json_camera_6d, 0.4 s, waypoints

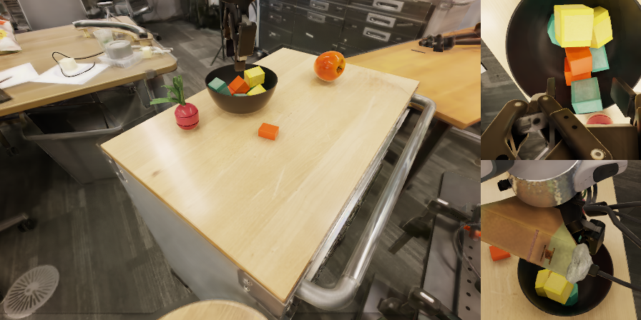R -12 -217 502, -4 62 78, 34 75 -57, 60. Camera 313, -2 -71 -70
{"arm": {"position": [-0.012, -0.217, 0.502], "rotation": [0.939, -0.242, 0.244, 0.341, 0.745, -0.573], "gripper": 0.060}}

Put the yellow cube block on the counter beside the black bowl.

{"arm": {"position": [0.035, -0.235, 0.509], "rotation": [0.923, -0.283, 0.260, 0.381, 0.767, -0.516], "gripper": 0.060}}
